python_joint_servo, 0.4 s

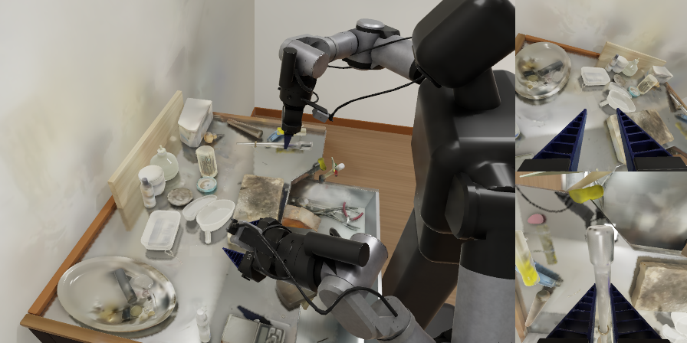R joints -75 -66 51 -106 -86 94 138, 391 -202 91, 1 0 -100, -16 99 0, 19. L joints -3 38 20 -137 55 64 65, 441 234 167, 85 -38 -38, -21 -88 42, 46. Camera 293 670 777, 15 -72 -68, -98 -22 1
right.servo_j([-1.308, -1.151, 0.883, -1.853, -1.502, 1.646, 2.408])
right.gripper.move(0.019)
left.servo_j([-0.059, 0.667, 0.346, -2.395, 0.965, 1.121, 1.129])
left.gripper.move(0.046)

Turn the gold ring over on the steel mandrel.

right.servo_j([-1.440, -1.025, 0.961, -1.830, -1.512, 1.631, 2.322])
right.gripper.move(0.000)
left.servo_j([-0.152, 0.612, 0.266, -2.376, 0.969, 1.194, 0.959])
left.gripper.move(0.045)
